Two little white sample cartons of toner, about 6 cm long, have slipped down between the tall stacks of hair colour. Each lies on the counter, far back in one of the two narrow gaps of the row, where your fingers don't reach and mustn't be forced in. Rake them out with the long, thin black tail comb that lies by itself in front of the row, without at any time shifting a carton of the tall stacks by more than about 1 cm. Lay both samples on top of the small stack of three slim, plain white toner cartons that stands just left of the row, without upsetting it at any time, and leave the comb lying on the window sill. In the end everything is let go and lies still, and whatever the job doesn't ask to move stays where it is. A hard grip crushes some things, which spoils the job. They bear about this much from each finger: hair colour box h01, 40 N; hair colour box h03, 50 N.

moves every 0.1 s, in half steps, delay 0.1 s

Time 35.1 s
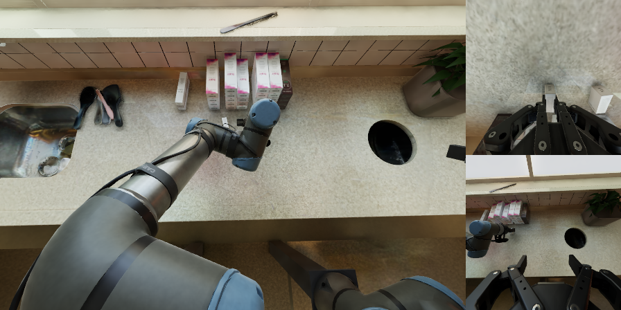C574 R602579272498586552600502501088 L522683334499594533400500497018

L500474490
L500472488
L500472490
L500474490
L502480492
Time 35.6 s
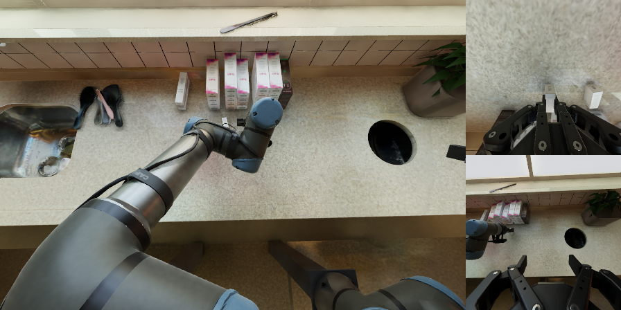C574 R602579272498586552600502501088 L522677331499594533400500497018

L501486494
L500492498
L498494500
L500496500
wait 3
L471480511
L402434534500504500500
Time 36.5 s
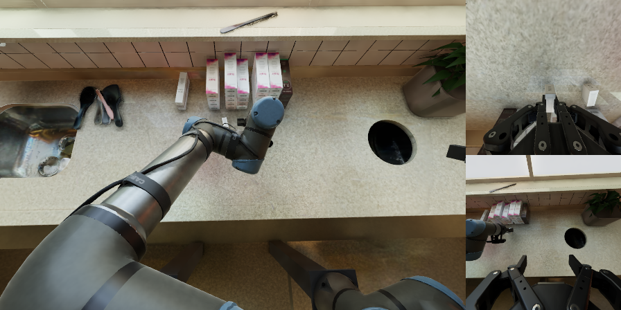C574 R602579272498586552600502501088 L521675331499594533400500497018

L317380555498508500500
L262348552498510500500
L268354531498510500500
L333396511500506500500
L420450501
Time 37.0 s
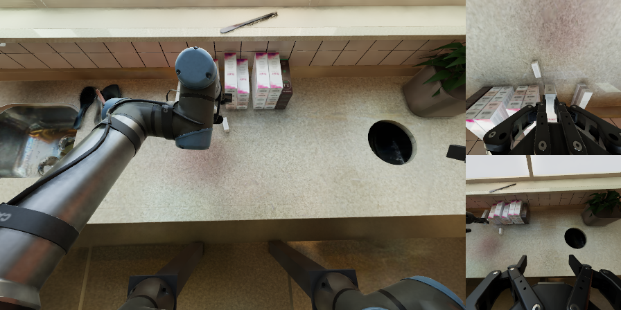C574 R602579272498586552600502501088 L477647339501595532400500504018

L480488500
hold
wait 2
L490506520
L466520573500502500500
L431544637502504500500
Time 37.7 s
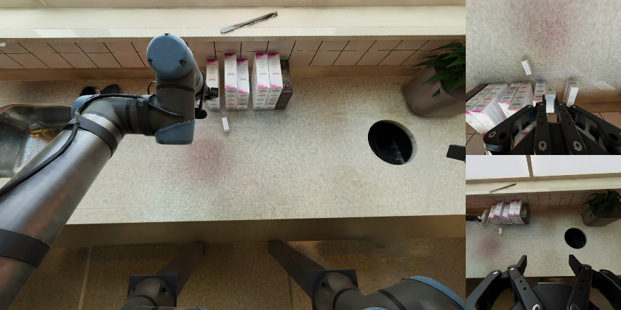C574 R602579272498586552600502501088 L473646343501595533400500504018

L398570680
L380586683502504500500
L383588655
L415568602
L458536547
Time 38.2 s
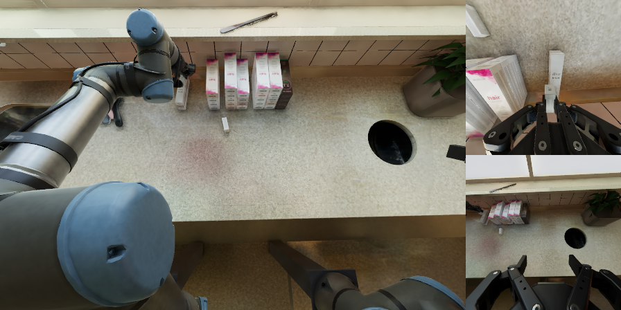C574 R602579272498586552600502501088 L449662379502594534400500506018

L490512512
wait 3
L500504500
L500506498
L500510498
L500514498
L500516498
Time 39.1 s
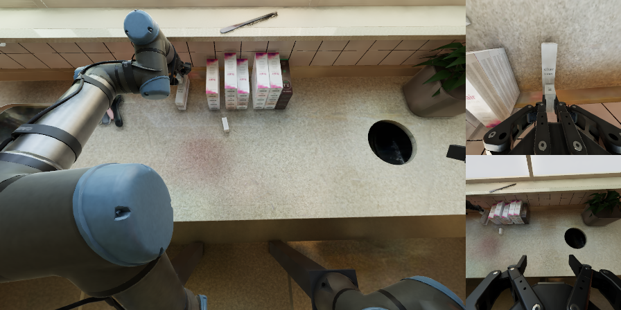C574 R602579272498586552600502501088 L448664380502594534400500507018

L500516498
L502514498
L502510498
L500506498500500500530
L500504498500500500530
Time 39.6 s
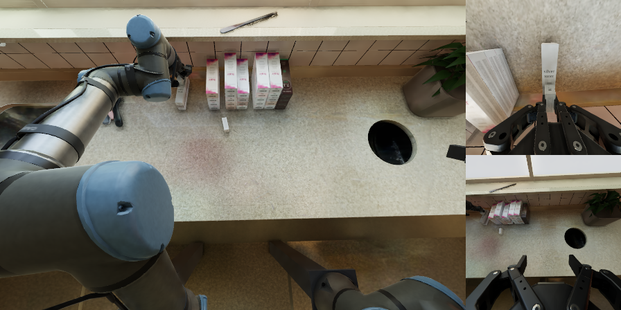C574 R602579272498586552600502501088 L448667380502594534400500507018

L500502500500500500529
L500502500500500500516
L500498498
L501494496
L500486490
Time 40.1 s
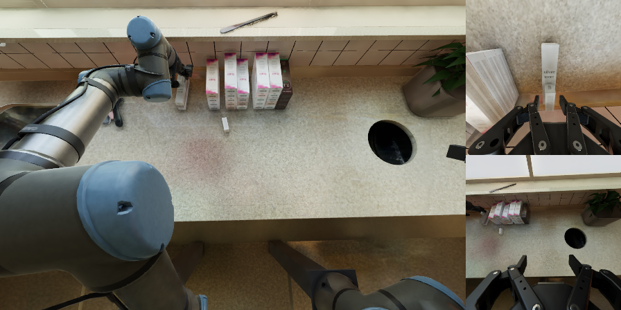C574 R602579272498586552600502501088 L448667380502594534400500507048

L500476488
L499472485
L499472485
L498478487
L498482491
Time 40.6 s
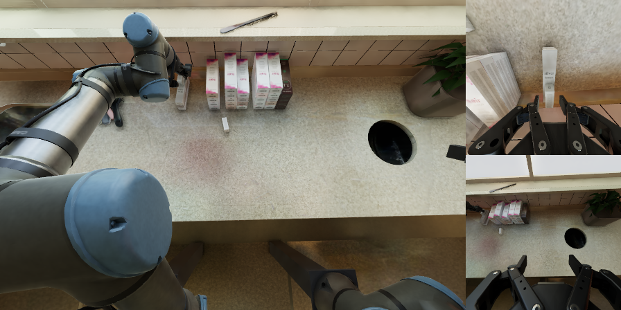C574 R602579272498586552600502501088 L448663377502594534400500507048

L498490498
L498494498
hold
hold
hold
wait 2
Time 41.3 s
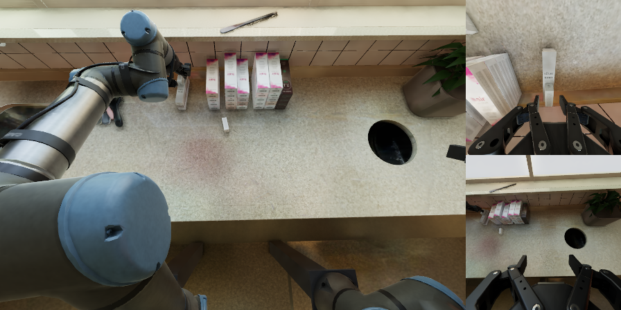C574 R602579272498586552600502501088 L448661377502594534400500507048

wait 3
L509486485
L533456445500496500500
L561420394498492500500
L576406356498490500500
L569414354498490500500
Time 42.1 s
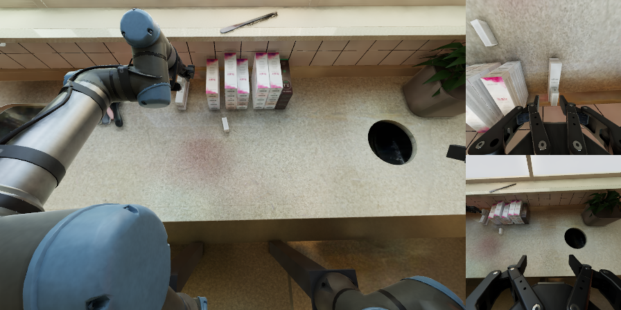C574 R602579272498586552600502501088 L455652365501594533400500504048

L547444391500494500500
L523474445
L507494485
hold
hold
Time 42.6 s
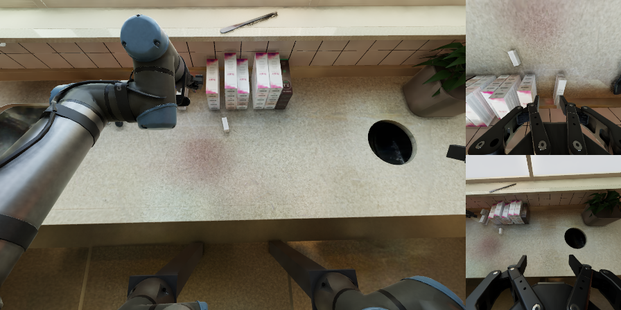C574 R602579272498586552600502501088 L462643348500594533400500500048

hold
L517516497498496500500
L556556486498490500500
L602604467498482500500
L637640443500476502500
L642644427502474500500
L624626426504476501500
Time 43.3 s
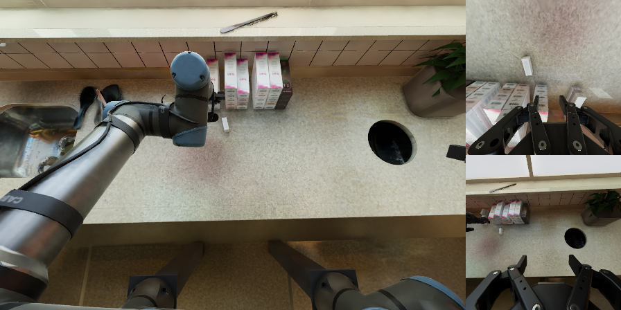C574 R602579272498586552600502501088 L481661341496594533401500488048

L582584444502484500500
L538540471500492500500
L508512491
hold
hold
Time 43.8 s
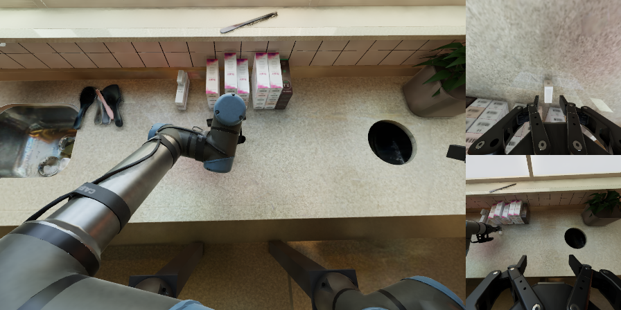C574 R602579272498586552600502501088 L494675332493594533402500479048

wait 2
L500506502
L499512504
L499524506
L498528508
L501520506
L501518504500500500485
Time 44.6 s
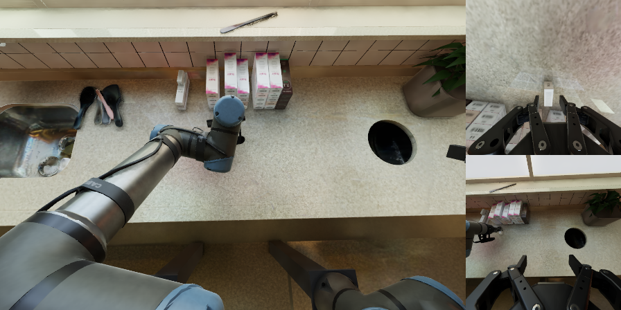C574 R602579272498586552600502501088 L494679333493594533402500479048

L501518506500500500485
L499520504500500500486
L499514504
L499510504
L500510502500500500485
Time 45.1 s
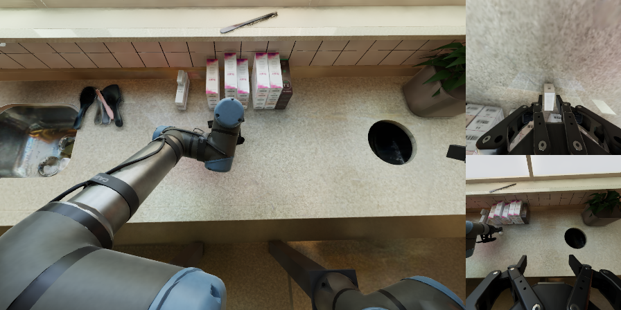C574 R602579272498586552600502501088 L494682334493594533402500479033

L500506502500500500485
L500502500500500500486
hold
L500500498
L500496498
L501488494
L500482490
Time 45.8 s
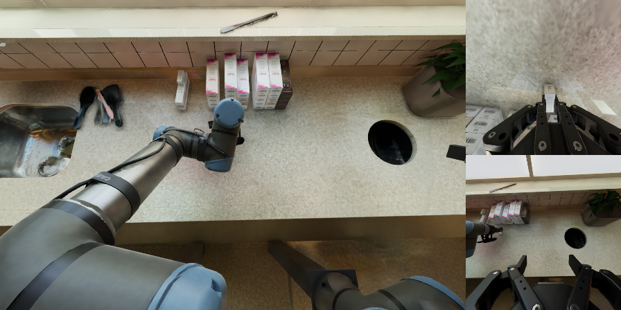C574 R602579272498586552600502501088 L494683334493594533402500479019

L500474490
L500472488
L502472490
L502474488
L502480492
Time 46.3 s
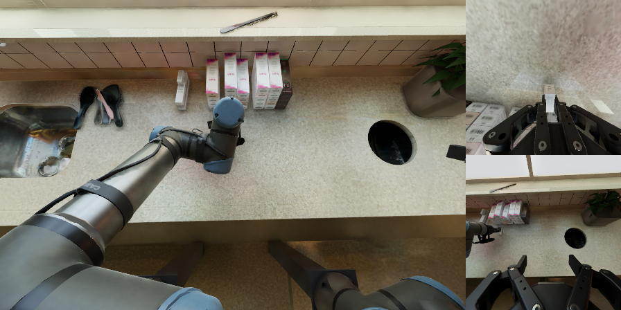C574 R602579272498586552600502501088 L494678331493594533402500479019

L501486494
L502492498
L502494500
L502496500
L500496500
L500496500
L500496502
hold
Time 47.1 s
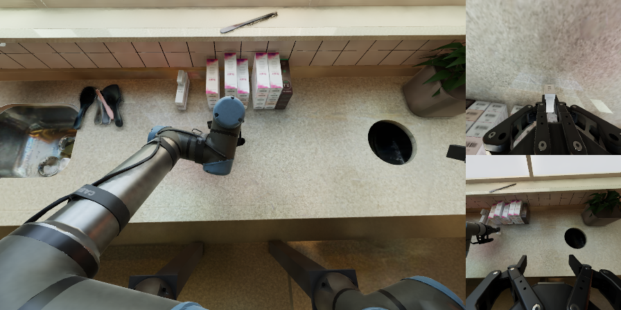C574 R602579272498586552600502501088 L494676330493594533402500479019

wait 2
L488492508500502500500
L456476528498510500500
L411456552498518500500
L373438569498522500500
L361432567498524500500
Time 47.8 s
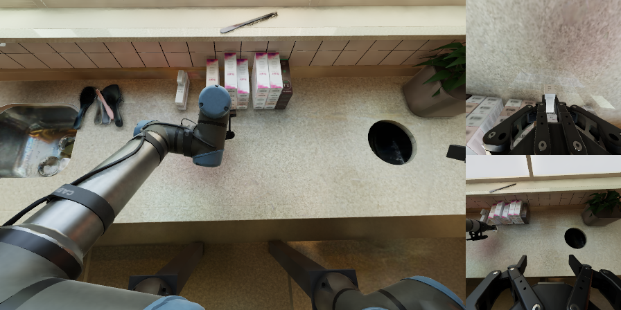C574 R602579272498586552600502501088 L484671336495594533401500486019

L371436555500522500500
L410456534500516500500
L456478516500506500500
L489494504
hold
